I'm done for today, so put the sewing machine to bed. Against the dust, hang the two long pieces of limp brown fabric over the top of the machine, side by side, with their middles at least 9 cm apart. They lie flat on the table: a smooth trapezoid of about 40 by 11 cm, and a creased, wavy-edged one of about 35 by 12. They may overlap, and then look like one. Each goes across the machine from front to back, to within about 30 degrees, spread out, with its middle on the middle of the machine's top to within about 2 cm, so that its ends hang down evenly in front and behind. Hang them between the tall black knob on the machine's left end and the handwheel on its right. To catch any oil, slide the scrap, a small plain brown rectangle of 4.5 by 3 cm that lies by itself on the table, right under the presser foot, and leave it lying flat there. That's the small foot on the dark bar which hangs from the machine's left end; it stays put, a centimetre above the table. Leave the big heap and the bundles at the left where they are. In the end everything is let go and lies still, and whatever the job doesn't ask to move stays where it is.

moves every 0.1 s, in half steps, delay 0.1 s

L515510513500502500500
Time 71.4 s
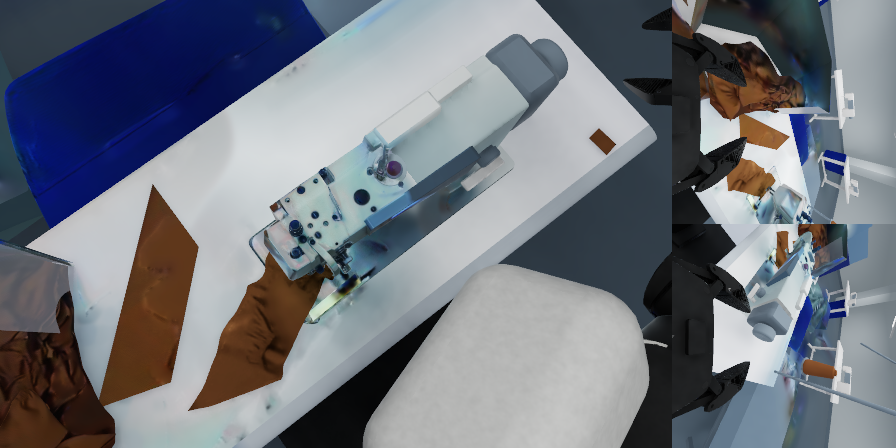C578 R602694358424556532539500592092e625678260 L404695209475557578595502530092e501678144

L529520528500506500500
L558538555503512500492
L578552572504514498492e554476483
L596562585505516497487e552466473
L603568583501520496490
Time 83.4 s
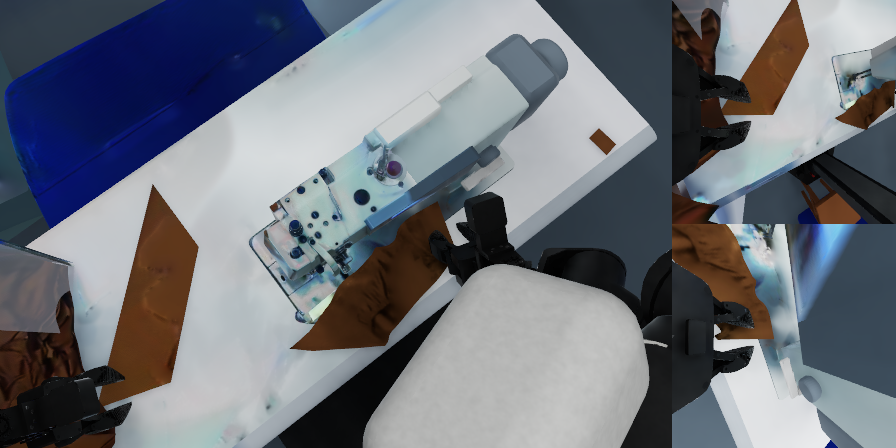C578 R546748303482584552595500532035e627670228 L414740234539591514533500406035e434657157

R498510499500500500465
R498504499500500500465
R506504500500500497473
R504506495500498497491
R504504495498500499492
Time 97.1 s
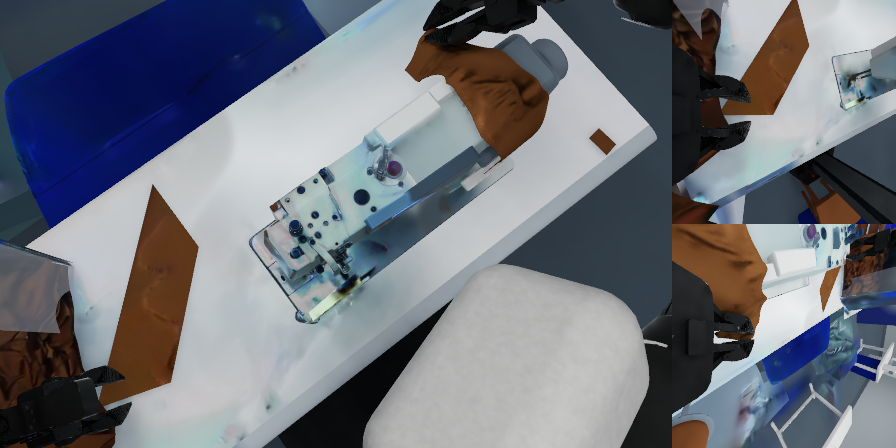C578 R532704372433574505486481597009e631619313 L414740234539591514533500406035e434657157

hold
hold
hold
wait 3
R505508494492500494492
R508516488483500486492
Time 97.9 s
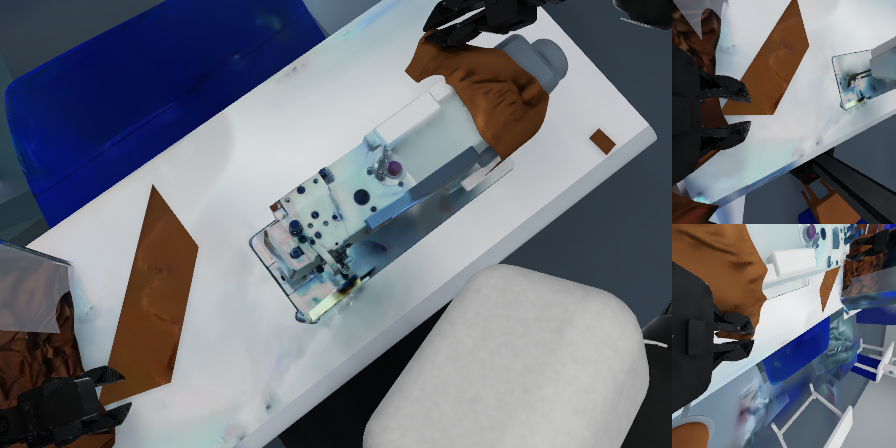C578 R532705372434575504486483598009e630619314 L414740234539591514533500406035e434657157

R505514491480500486492
R502512494484500489492
R504508501492500494516
R502500501498500499516
R500498503500500500514
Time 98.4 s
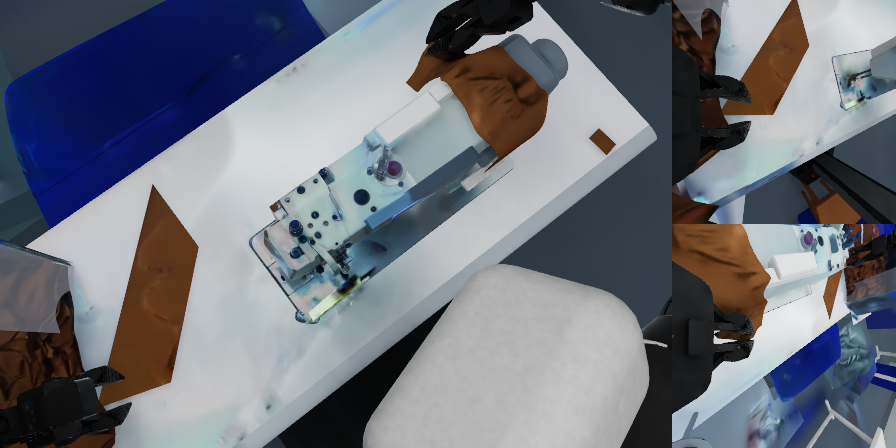C578 R534709369441581493485497599014e626619317 L414740234539591514533500406035e434657157

R500498503500500500506
hold
hold
hold
hold
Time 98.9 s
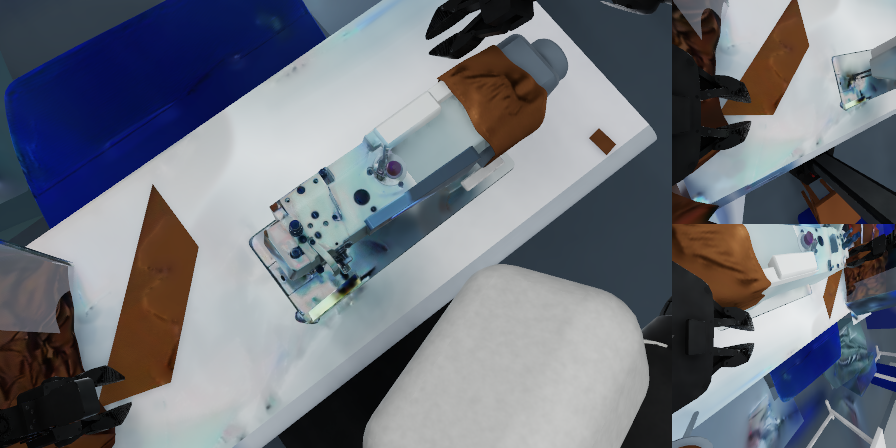C578 R534709369441581493485497599023e626619317 L414740234539591514533500406035e434657157

hold
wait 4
R502482501509506502500
R503464503518512507500
R507432501532522514500
R513410503544530519500
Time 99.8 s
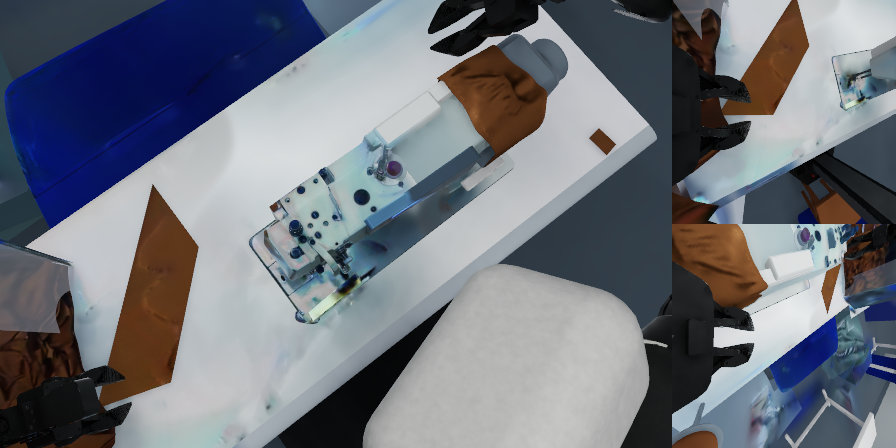C578 R535704371439579505492488599023e631619313 L414740234539591514533500406035e434657157

R526410488526540512500
R535424477503550503500
R539434473492556501500
R546444471490558499500
R553470469482558503500
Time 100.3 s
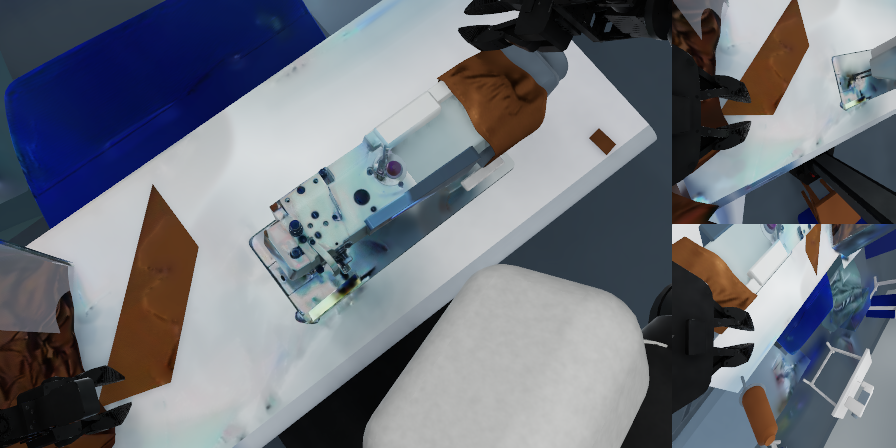C578 R545687367447575540537478590023e645618297 L414740234539591514533500406035e434657157

R551488468478556507500
R556506472477552509500
R553514472479548509500
R542514478485536505500
R527512481489524504500
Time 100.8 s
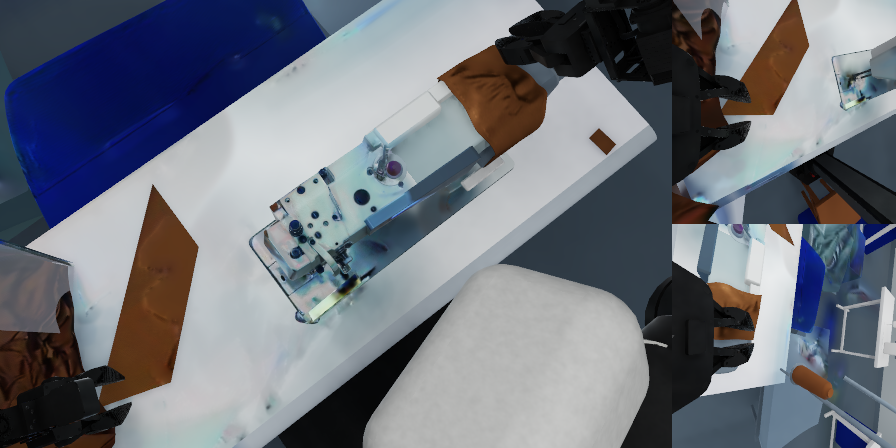C578 R558686360463581546575497566023e649620289 L414740234539591514533500406035e434657157

R512506492493512502500
R505506494
hold
hold
hold
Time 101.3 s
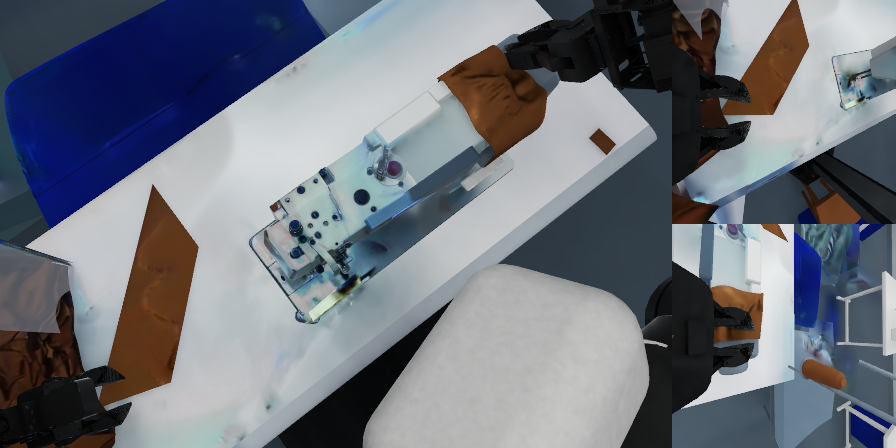C578 R560687358465582546580501560023e650621287 L414740234539591514533500406035e434657157

R501516498
R501530498
R503538497
R503538497
R503532497
R501524498
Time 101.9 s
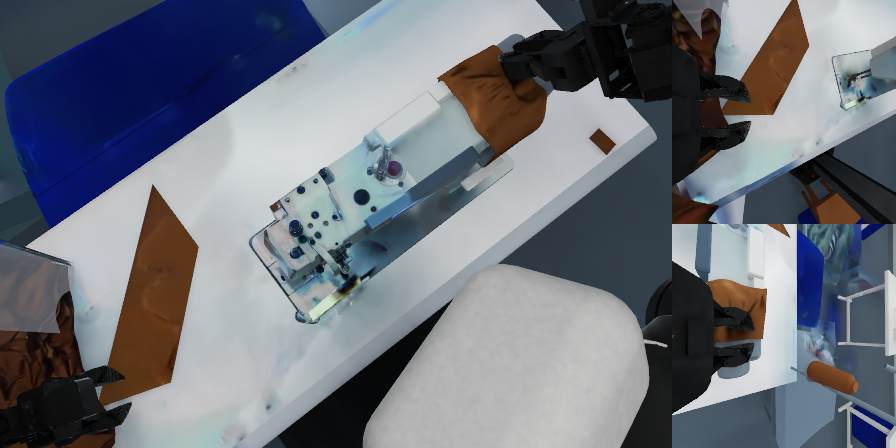C578 R560694358465582546580501560023e650621287 L414740234539591514533500406035e434657157

R500512500501498498477
R500504500501498498477
R500500500501500498484
R500500500500500500492
R498500499500500500492
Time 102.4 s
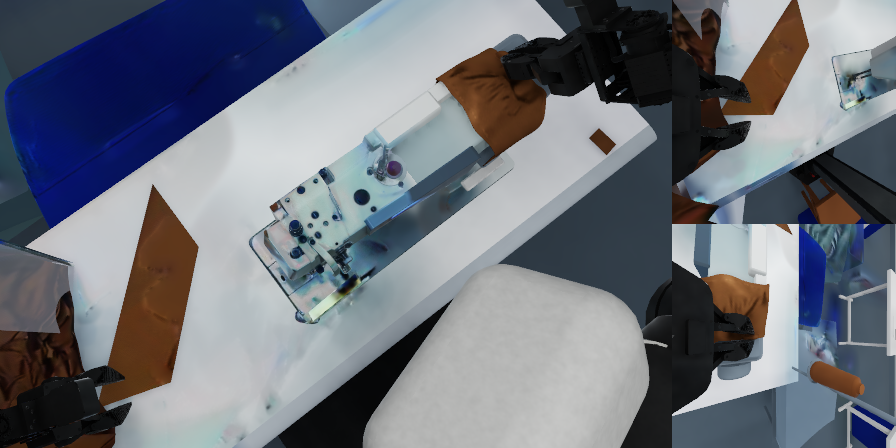C578 R561696358466582546580500560008e650622287 L414740234539591514533500406035e434657157

R500502500500500500492
hold
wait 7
R505490494
R510480488
R516476482
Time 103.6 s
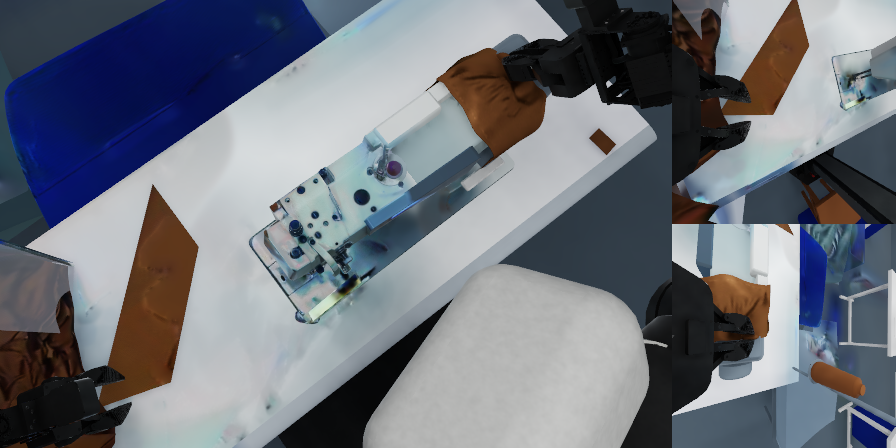C578 R561696357466582546580500560008e651622286 L414740234539591514533500406035e434657157

R514480480
R514494480
R511502481
R509504489
R502502494
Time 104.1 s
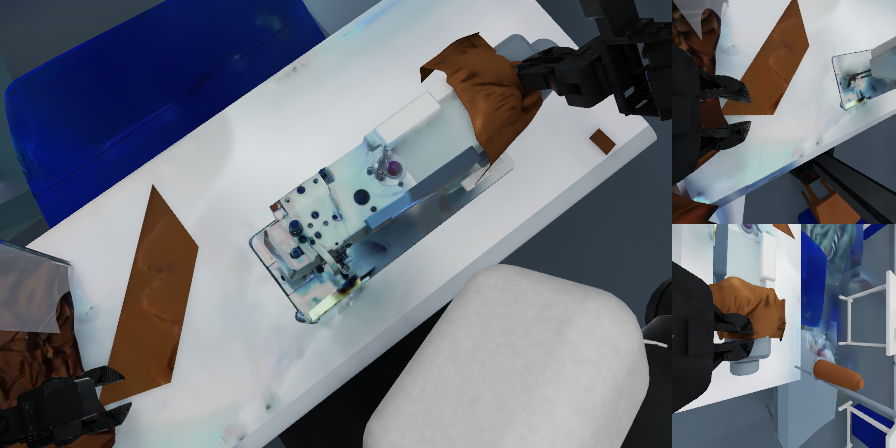C578 R565694353466582546580500560008e653623280 L414740234539591514533500406035e434657157

hold
hold
hold
hold
hold
